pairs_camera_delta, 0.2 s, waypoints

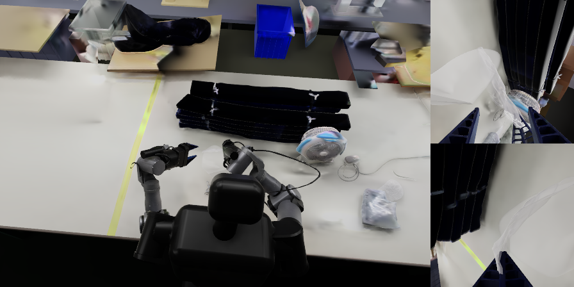R 46 34 1278, -15 -17 97, 15 97 19, 2. L -100 40 1260, 60 -21 77, 19 -90 -39, 51. Camera 1343, 1 -55 -84

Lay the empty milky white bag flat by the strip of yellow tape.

R: position x=-11 y=-24 z=-17 rotation rx=+0.1 ry=+0.0 rz=+0.0 grip=-2 | L: position x=+24 y=-8 z=-8 rotation rx=-5.7 ry=+6.0 rz=-10.6 grip=-10
